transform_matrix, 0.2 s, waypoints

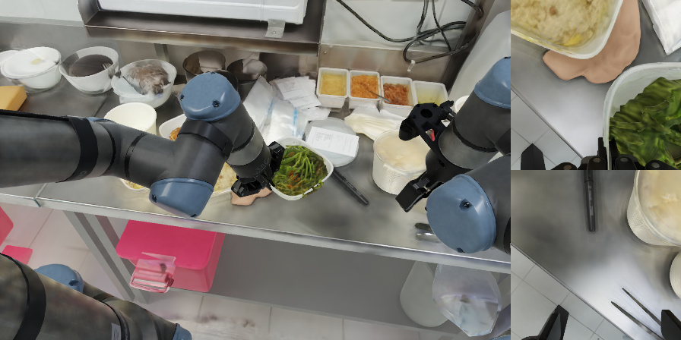R 335 -252 148, 19 4 -98, 64 -76 9, 87. L 343 44 121, 30 -24 -92, 73 -57 39, 5. Camera -142 -21 714, 65 12 -75, 17 -99 -1
right matrix: 0.746 0.638 0.189 0.335 0.644 -0.764 0.040 -0.252 0.170 0.092 -0.981 0.148; gripper: 0.087
left matrix: 0.614 0.728 0.305 0.343 0.789 -0.566 -0.239 0.044 -0.001 0.387 -0.922 0.121; gripper: 0.005

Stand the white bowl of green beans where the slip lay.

right matrix: 0.747 0.637 0.188 0.335 0.642 -0.765 0.041 -0.253 0.170 0.090 -0.981 0.147
left matrix: 0.644 0.703 0.301 0.314 0.765 -0.590 -0.258 0.016 -0.004 0.396 -0.918 0.119; gripper: 0.000
